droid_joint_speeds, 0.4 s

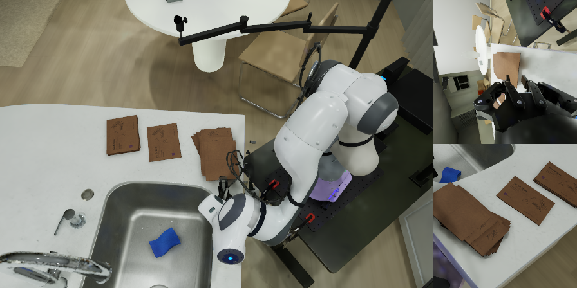R joints -12 9 14 -129 -45 91 56, 380 -166 63, -48 -71 -52, 26 45 -86, 36. Camera 681 196 1039, -33 -44 -84, -81 59 1

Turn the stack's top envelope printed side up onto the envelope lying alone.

[-0.01, 0.00, 0.01, 0.01, 0.00, -0.01, 0.01, 0.59]
